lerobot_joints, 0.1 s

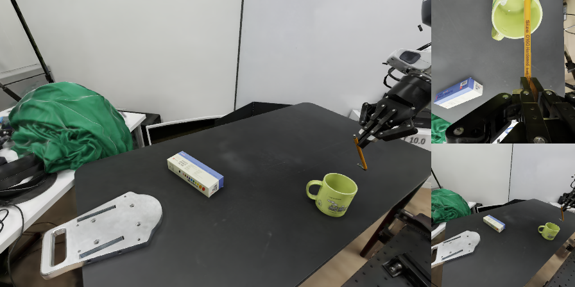R joints -6 -20 -40 -154 21 123 -126, 310 -163 235, 18 49 -85, -94 34 0, 7. Camera 129 368 510, 71 -44 -55, -52 -85 2
{"j1.pos": -6.0, "j2.pos": -20.0, "j3.pos": -39.8, "j4.pos": -153.8, "j5.pos": 20.7, "j6.pos": 123.3, "j7.pos": -126.4, "grip.pos": 8}

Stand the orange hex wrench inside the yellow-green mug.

{"j1.pos": -5.9, "j2.pos": -20.1, "j3.pos": -39.6, "j4.pos": -154.0, "j5.pos": 20.9, "j6.pos": 123.4, "j7.pos": -126.2, "grip.pos": 0}
